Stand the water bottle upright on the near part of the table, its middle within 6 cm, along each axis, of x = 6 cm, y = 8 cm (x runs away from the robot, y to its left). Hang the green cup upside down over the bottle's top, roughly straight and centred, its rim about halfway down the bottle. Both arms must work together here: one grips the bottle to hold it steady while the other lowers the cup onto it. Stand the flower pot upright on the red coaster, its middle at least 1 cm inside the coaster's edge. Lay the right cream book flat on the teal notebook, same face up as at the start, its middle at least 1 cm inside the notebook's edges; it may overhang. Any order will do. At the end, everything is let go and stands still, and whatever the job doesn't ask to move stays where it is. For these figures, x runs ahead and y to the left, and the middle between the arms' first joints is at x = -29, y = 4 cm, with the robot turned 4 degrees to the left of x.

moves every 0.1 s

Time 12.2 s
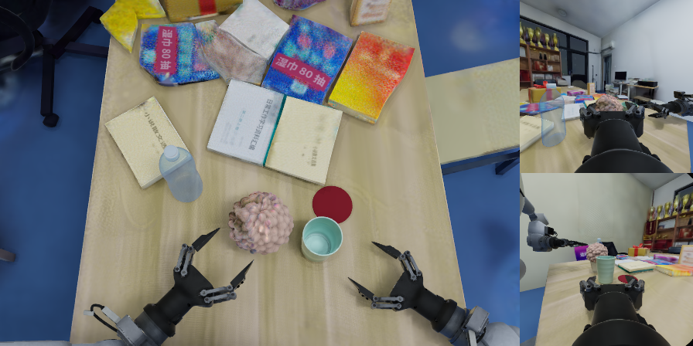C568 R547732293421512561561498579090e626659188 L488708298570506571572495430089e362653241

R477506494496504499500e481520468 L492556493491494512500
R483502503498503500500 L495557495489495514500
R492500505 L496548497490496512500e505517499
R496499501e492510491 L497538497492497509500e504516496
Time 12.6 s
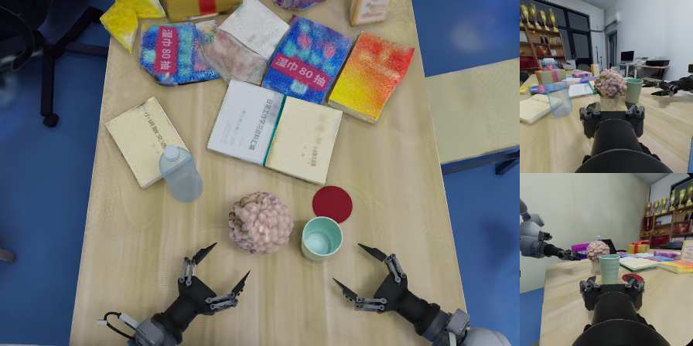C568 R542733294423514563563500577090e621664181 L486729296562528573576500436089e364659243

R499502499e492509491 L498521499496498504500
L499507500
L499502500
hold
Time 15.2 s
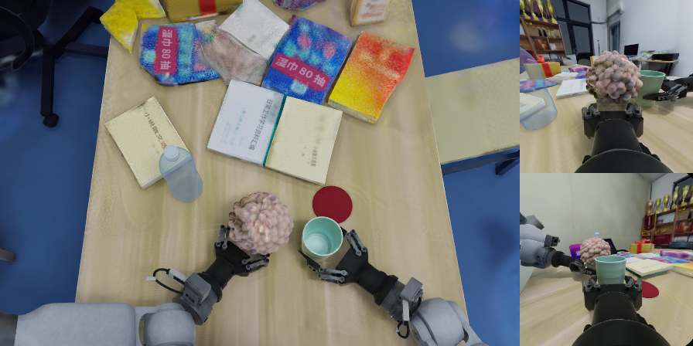C568 R524736308424514563564500577077e611685185 L501740316559531574578500437077e377675255

R500500500500500500474 L500500500500500500476
R500500500500500500484 L500501500500500500483
R500500500500500500484 L499501500500500500483
R500500500500500500484 L499501500500500501483
hold
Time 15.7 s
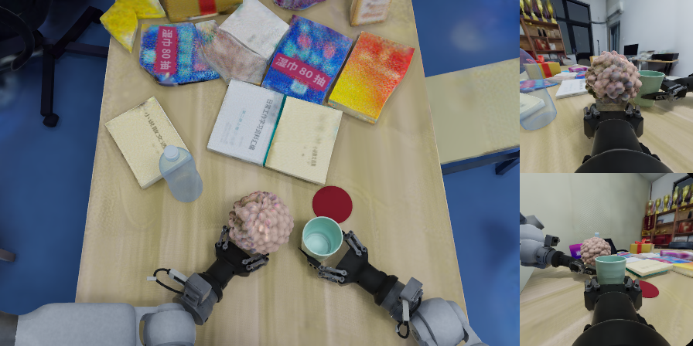C568 R524736308424514563564500577072e611685185 L501740316560531574578500437073e377675255

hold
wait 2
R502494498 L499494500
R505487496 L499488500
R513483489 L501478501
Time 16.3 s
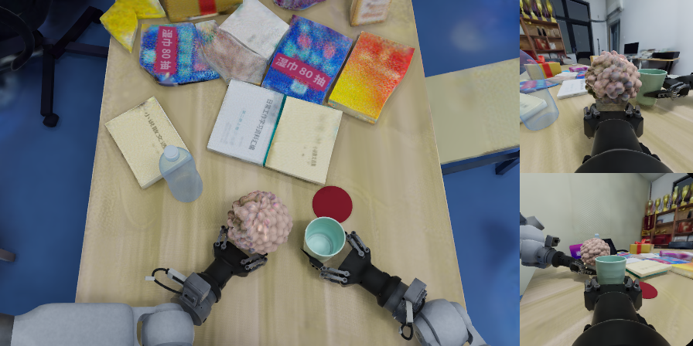C568 R525734307424514563564501577072e612683184 L500739315559532574578501437073e376674255

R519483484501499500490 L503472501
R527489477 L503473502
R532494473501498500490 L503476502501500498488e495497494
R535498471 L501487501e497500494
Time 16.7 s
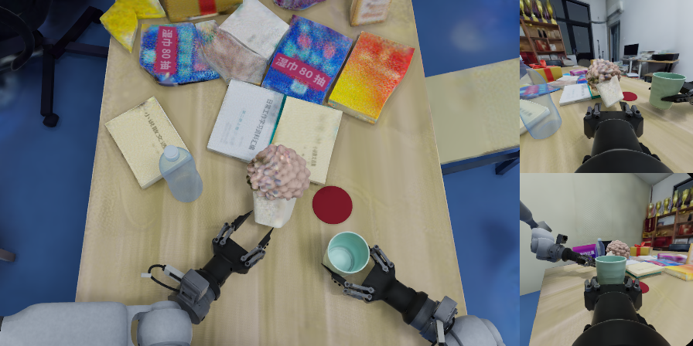C568 R537729297422512562562500578072e617670179 L501730316559532574578501438057e374671254

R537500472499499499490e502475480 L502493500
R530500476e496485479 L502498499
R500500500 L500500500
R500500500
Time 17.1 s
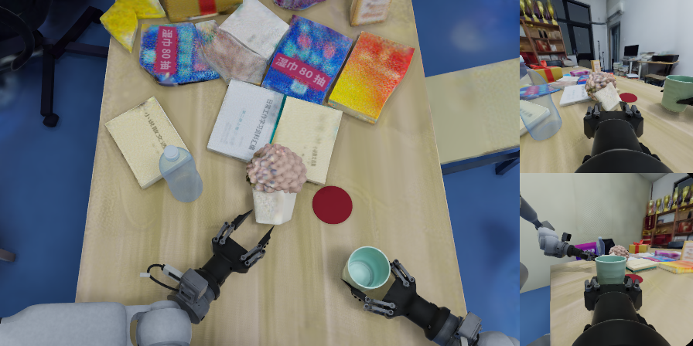C568 R544729291422514561562501579072e617665174 L500729316559532574578500438056e374671253

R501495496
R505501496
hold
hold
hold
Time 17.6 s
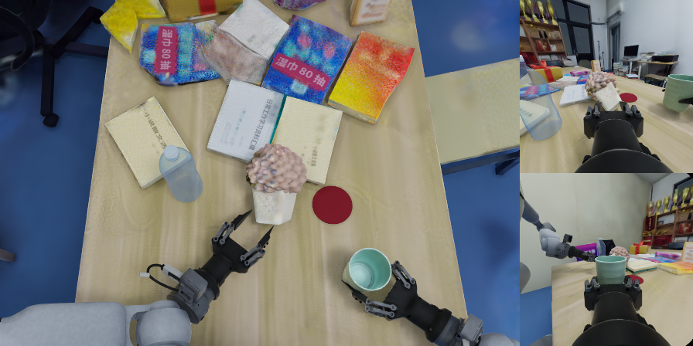C568 R545729290422514561562501579072e617665173 L500729316559531574578500437056e373671253

L500498501494499501533
L500496502488498501533
L503487506483497499524
L503487507480497500507
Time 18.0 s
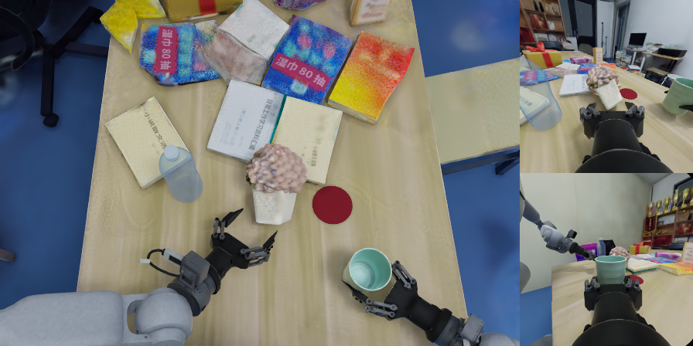C568 R545729290422514561562501579072e617664173 L500730316556549567581488442089e373668255

L504482509479497500500
L503482509478496500500e503495511
L503481510478496500500e507498513
L503483510478496499500
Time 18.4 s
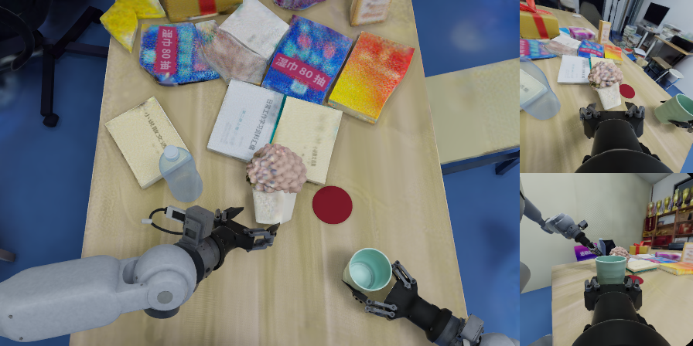C568 R545729290422514561562501579072e617664173 L500727317552571548584470454089e375665261

L502484513479496500500
L501486514479496501500
L501487513483497500500
L499489512487497500500
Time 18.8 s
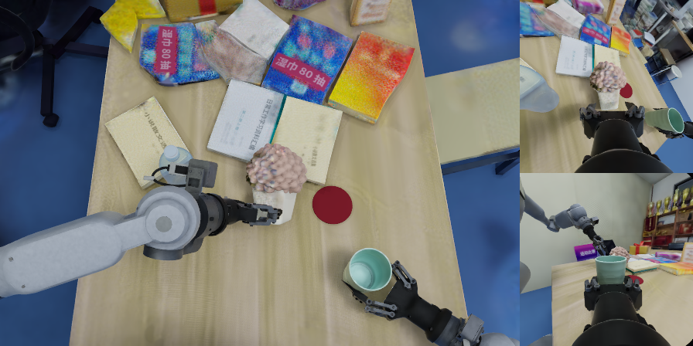C568 R545729290422514561562501579072e617664173 L501723320550582529586460467089e379662268

L499495507493498501500
L500497506
hold
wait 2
L505507502
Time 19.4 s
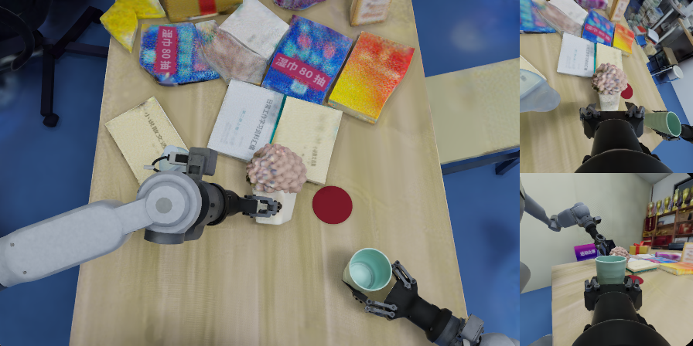C568 R545729290422514561562501579072e617664173 L501722322548584525586459471089e381662271

L509515505
L513525507
L515531508
L515531507
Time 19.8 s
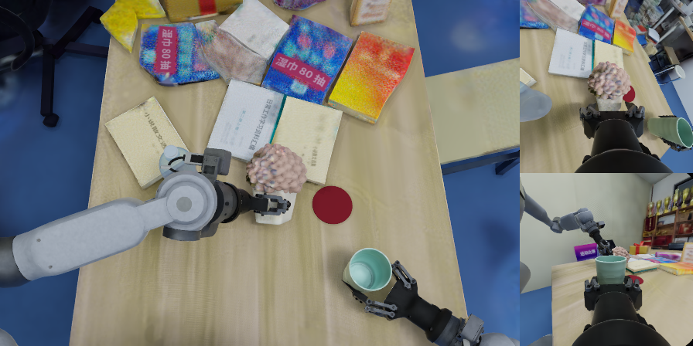C568 R545729290422514561562501579072e617664173 L506729325548584526586459471089e386665274

L514529506
L510522505e510503508
L507517503e506499507
L502508503
